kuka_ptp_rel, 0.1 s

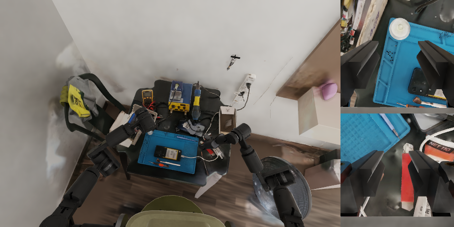R joints -45 77 56 -87 39 98 -6, 500 -162 67, 23 24 -94, 70 -72 -1, 29. L joints -145 -97 145 -71 -32 104 -61, 549 183 126, 17 2 -99, 9 -100 0, 46. Camera 79 26 1257, 46 2 -89, 6 -100 1

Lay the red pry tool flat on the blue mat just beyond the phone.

R: PTP_REL {A1 -0.59, A2 -0.03, A3 -0.14, A4 0.04, A5 -0.30, A6 -0.73, A7 -0.13}
R: GRIP(30.8)
L: GRIP(46.7)
